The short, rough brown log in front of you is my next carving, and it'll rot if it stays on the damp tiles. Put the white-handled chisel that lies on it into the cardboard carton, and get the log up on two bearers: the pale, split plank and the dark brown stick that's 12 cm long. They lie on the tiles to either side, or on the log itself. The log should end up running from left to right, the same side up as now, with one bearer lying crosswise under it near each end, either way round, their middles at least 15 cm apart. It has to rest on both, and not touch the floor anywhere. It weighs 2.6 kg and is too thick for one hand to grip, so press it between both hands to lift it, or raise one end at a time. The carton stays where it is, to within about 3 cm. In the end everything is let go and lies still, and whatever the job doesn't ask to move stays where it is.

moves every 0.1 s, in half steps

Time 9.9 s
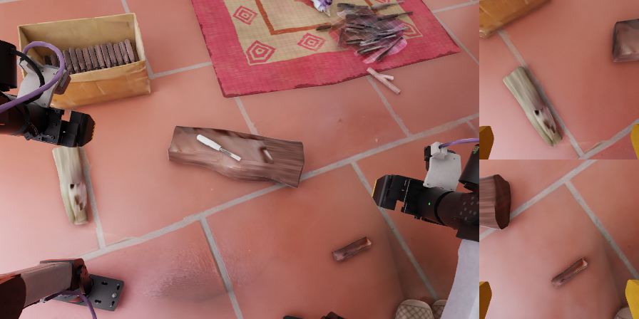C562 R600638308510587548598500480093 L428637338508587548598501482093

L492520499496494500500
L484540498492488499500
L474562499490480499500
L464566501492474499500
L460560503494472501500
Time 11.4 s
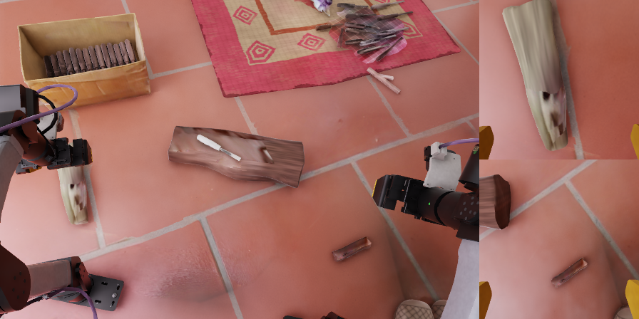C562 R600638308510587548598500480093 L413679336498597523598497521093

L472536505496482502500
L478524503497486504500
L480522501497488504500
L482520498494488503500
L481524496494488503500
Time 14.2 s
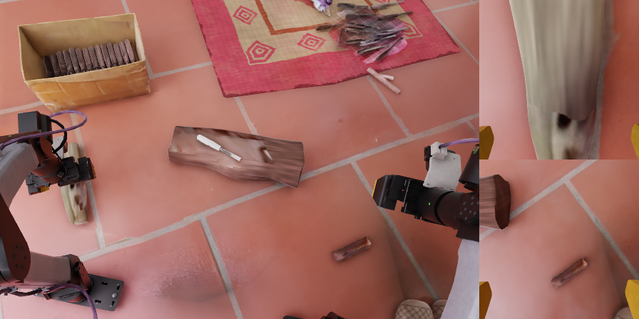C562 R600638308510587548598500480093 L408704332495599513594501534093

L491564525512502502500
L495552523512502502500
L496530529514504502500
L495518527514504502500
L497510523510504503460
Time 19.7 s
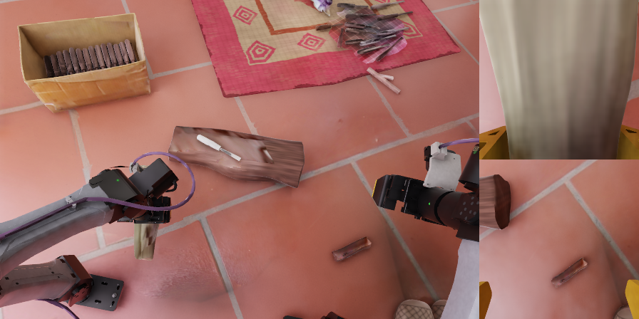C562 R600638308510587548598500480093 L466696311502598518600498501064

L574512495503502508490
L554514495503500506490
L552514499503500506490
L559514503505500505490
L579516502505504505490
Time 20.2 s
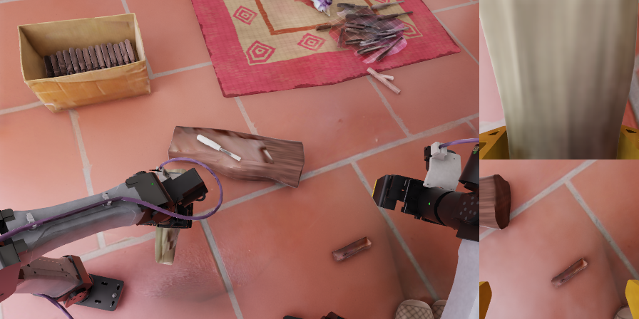C562 R600638308510587548598500480093 L479696309501599517600499496064

L559516503505502505490
L557516505504502503490
L564516508504502503490
L579520506505506505490
L557520503505504507490
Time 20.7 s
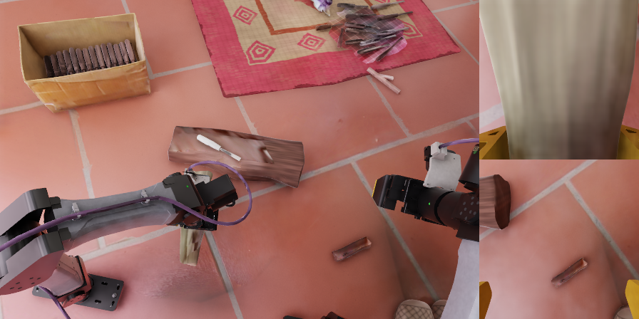C562 R600638308510587548598500480093 L495697309504598517600498491064

L555522501505504507490
L559522503505504507490
L573526503505506507490
L563548500503506510490
L546570500503504510490
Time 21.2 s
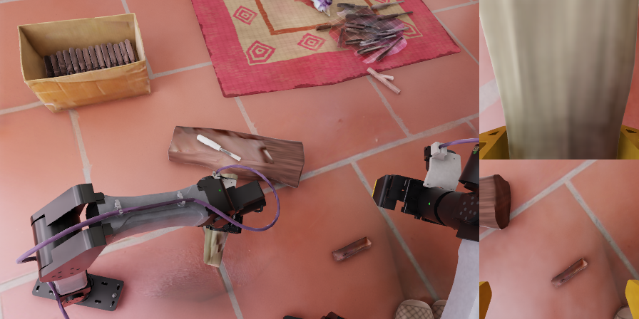C562 R600638308510587548598500480093 L509700308505598518599497486064

L522578501503502510490
L509576505505500507490
L505564505506500503490
L497562504507498505490
L488558501505498507490
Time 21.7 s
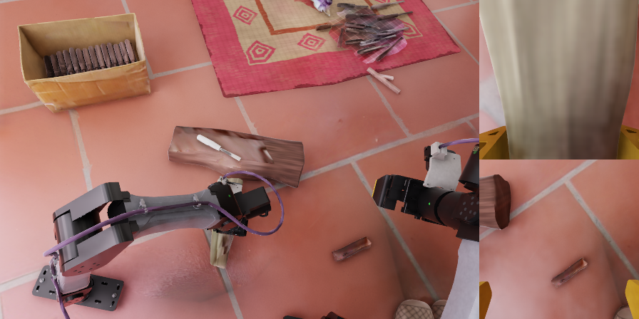C562 R600638308510587548598500480093 L513708309506598518599497485064

L484550500503498510490
L484540498503500510530
L484534498503500510530
L481534496503500512523
L479536497501500512500
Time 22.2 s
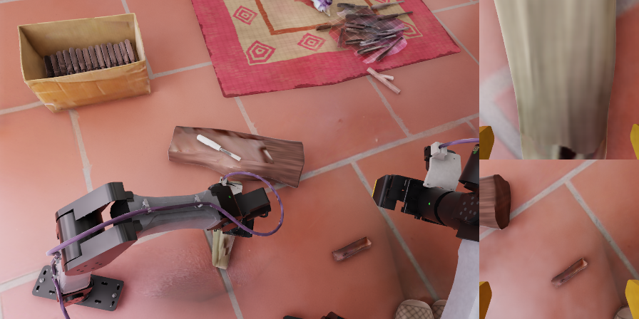C562 R600638308510587548598500480093 L514709309506598519599496486092

L479514495501500512500
L479492495501500512500
L481452496501500512500
L481412496501500510500
L474400515505486507500
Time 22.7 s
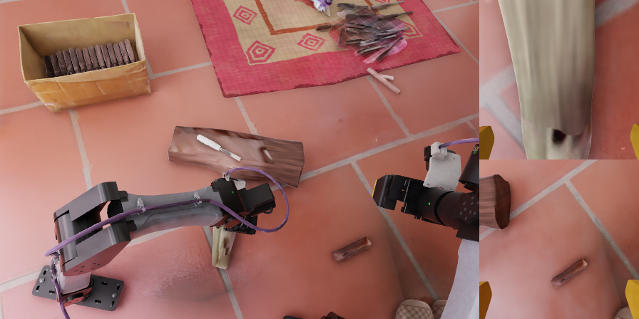C562 R600638308510587548598500480093 L516700310507598519599495486092

L460404535507472507500
L446442553505460511491
L438476568506450513491
L435494575506446513490
L443500576507444511494
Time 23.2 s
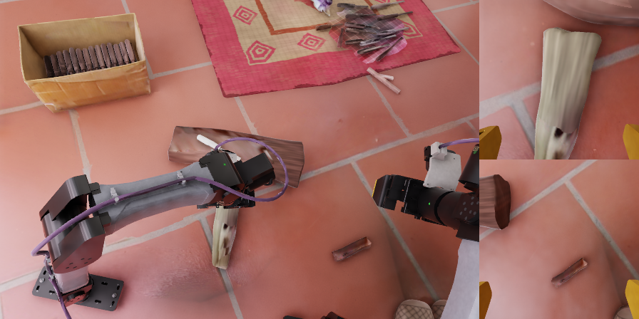C562 R600638308510587548598500480093 L512686321506597525599491510081

L451502575507444509491
L453510576507444511494
L451518577505444511492
L451522575504444514495
L451520575503444512492
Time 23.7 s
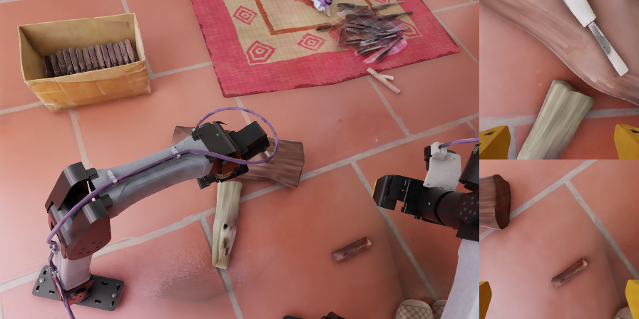C562 R600638308510587548598500480093 L507681337501595532590485541068

L453518574503444512494
L451520573503444512491
L450520571501442512494
L448522569502444514492
L449524563500448514494
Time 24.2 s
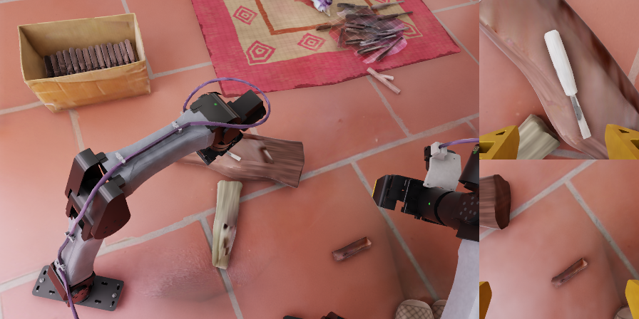C562 R600638308510587548598500480093 L504676353494593536570478568055

L453530542498458516500
L456532532496464517494
L459534525496468517495
L463534527496472515500
L463536525494474517500
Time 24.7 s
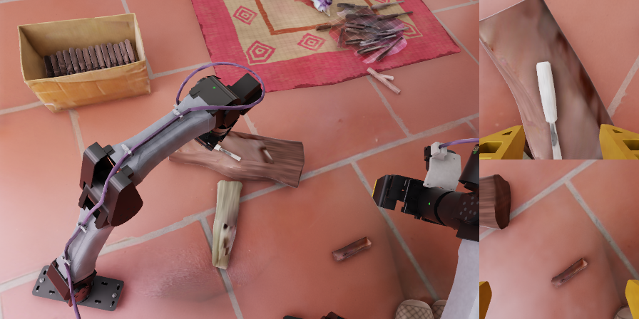C562 R600638308510587548598500480093 L501674361490592537555474579048

L464538519492478517500
L467542510492484519500
L467544506490486519500
L469542508492486517500
L469540514494484517500
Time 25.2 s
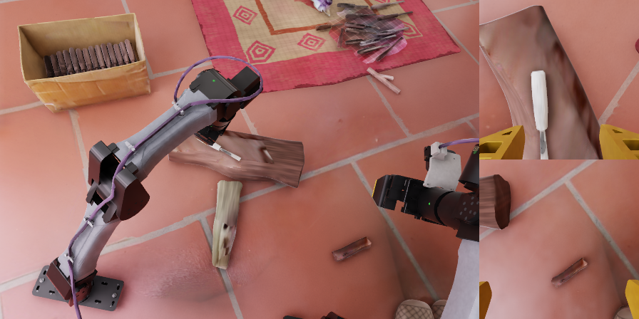C562 R600638308510587548598500480093 L500673364487592536548474583048

L468540516492484517500
L471542512492488517500
L472544503490492519500
L471546496490494519500
L473544497490494519500
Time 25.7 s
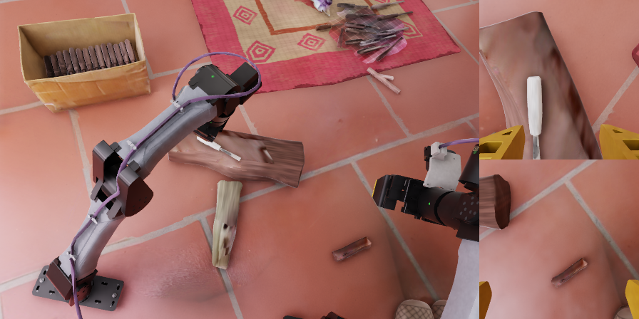C562 R600638308510587548598500480093 L499673366486592536545473585048

L476546499492496519500
L476544499492496519500
L480540499492496515500
L481534496492498513500
L487522496493498509500
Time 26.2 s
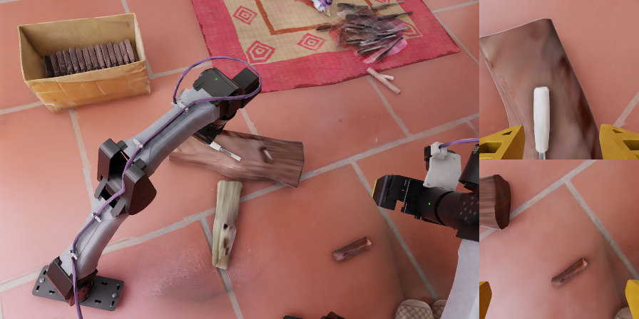C562 R600638308510587548598500480093 L496678366479592533545479587048

L492510497
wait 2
L502496500
L502496500
L502496502
L502496502
L502496502
L504496501
L502496502
L502496502
L502498502
L502498502
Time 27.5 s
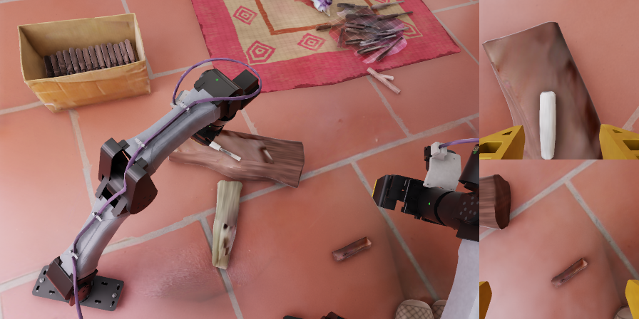C562 R600638308510587548598500480093 L496679366477592532545481587048

hold
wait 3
L502516498496502502500
L500532498493502507500
L500556496487504512500
L499574494482506516500
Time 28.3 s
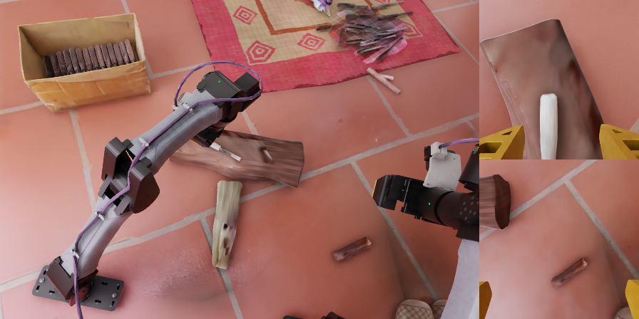C562 R600638308510587548598500480093 L496683366475592529545484588048

L499568492485504512500
L497554492491504507500
L497532492494504503500
L502522498
L508504503503504496460
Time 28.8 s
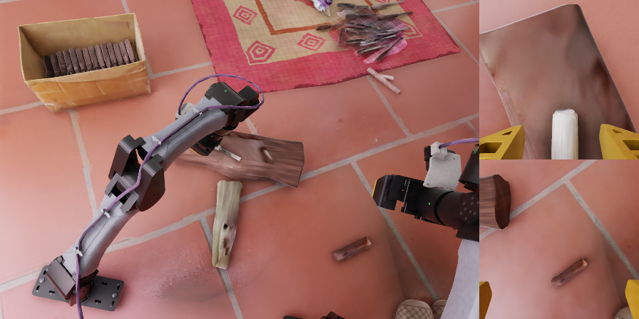C562 R600638308510587548598500480093 L495694365469592523546493588038

L506500503503504496460
L506494501501504496479
L506492501501504496490
L506492499501504496490
L506492501501504496490
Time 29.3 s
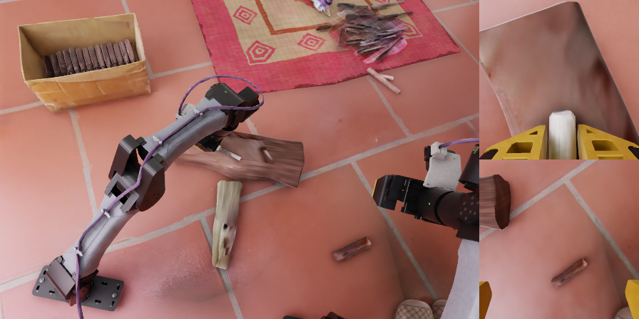C562 R600638308510587548598500480093 L495694365469592523546493588017

L506492499501504496490
L504492500
L504492500
L504492500
L504472500503500496490
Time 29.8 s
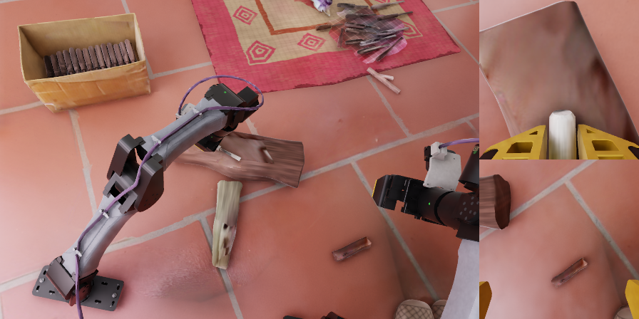C562 R600638308510587548598500480093 L495694365470592524548493587017

L504452500507500493490
L504432500509500491490
L504416500511500489490
L504426500509500491490
L497446494503500496490
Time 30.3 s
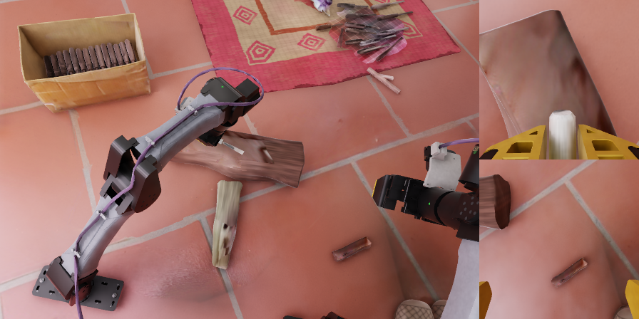C562 R600638308510587548598500480093 L496687367475592529547485587017

L493466489
L492478487
L493478489
L495478491
L495482493
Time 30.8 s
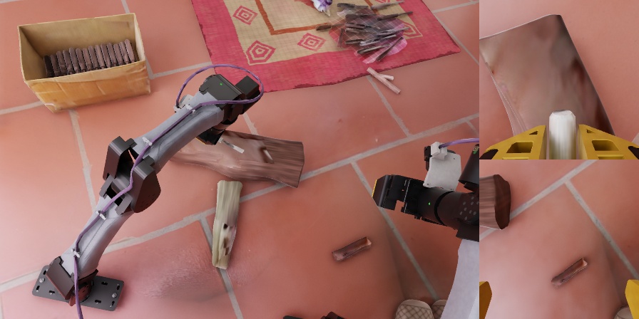C562 R600638308510587548598500480093 L496685366475592529547486587017

L497488492
L497494494
L500496498
L502496500
L502496502
L502496502
L502496502
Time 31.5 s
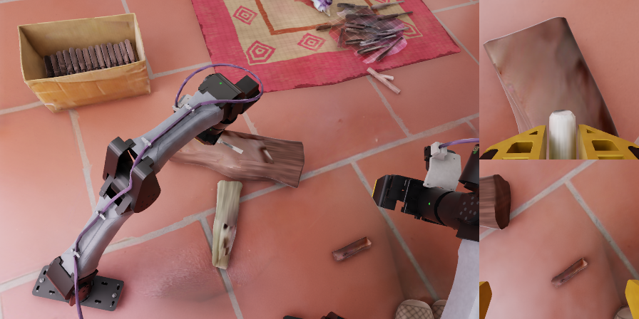C562 R600638308510587548598500480093 L495684365474593528547487587017

L502496502
hold
hold
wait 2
L481494512504504501490
L461486525507510505490
